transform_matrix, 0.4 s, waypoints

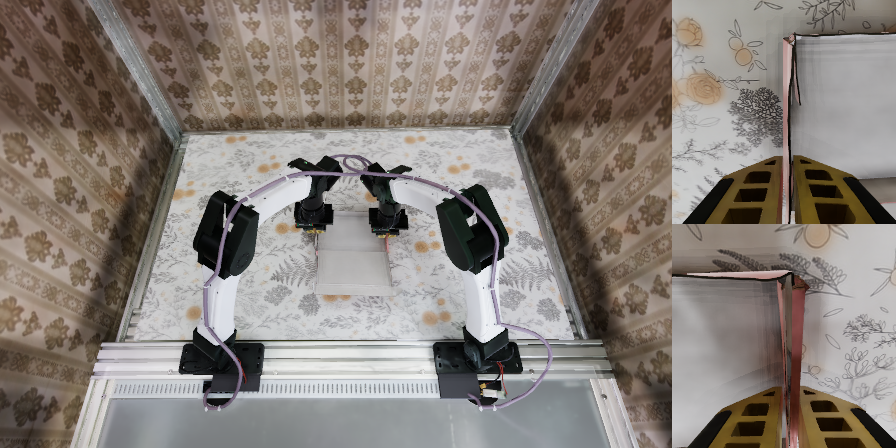R 334 -111 23, -1 -2 -100, -2 -100 2, 6. L 333 84 56, 0 0 -100, -2 -100 0, 2. Camera -169 0 946, 50 3 -86, 0 -100 -3
right matrix: 1.000 -0.015 -0.006 0.334 -0.015 -1.000 -0.018 -0.111 -0.006 0.019 -1.000 0.023; gripper: 0.006
left matrix: 1.000 -0.018 0.000 0.333 -0.018 -1.000 -0.004 0.084 0.000 0.004 -1.000 0.056; gripper: 0.002

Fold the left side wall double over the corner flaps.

right matrix: 1.000 -0.005 -0.001 0.333 -0.005 -1.000 0.011 -0.108 -0.001 -0.011 -1.000 0.023; gripper: 0.001
left matrix: 1.000 -0.019 -0.001 0.332 -0.019 -1.000 0.006 0.087 -0.001 -0.006 -1.000 0.052; gripper: 0.000
